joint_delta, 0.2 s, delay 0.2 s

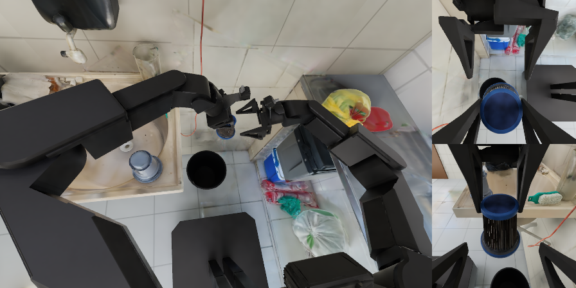R joints -64 36 67 -79 -70 51 22, 471 -38 129, 2 94 -33, 100 -2 1, 84. L joints 98 -30 -104 84 92 -36 -41, 467 11 160, 0 -62 -79, -100 0 0, 46. Camera 184 153 623, 39 -17 -90, -13 -98 12

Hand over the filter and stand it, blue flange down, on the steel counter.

R520450502499529464486501 L500500500500500500500488
